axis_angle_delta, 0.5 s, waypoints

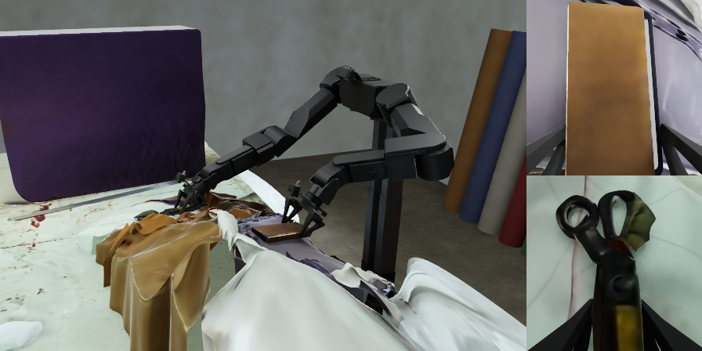R 729 -31 71, 75 19 -63, 24 -97 0, 42. L 480 416 166, 65 7 -75, 21 -97 9, 85. Camera 1047 1677 831, -33 -88 -34, -94 35 0

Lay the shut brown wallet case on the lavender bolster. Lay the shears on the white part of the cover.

right position: 0.2 -0.4 0.3; rotation: 0.56 -0.02 -0.83 0.5; gripper: 0.0
left position: 0.3 0.6 0.1; rotation: 0.02 0.11 0.99 1.1; gripper: 5.0
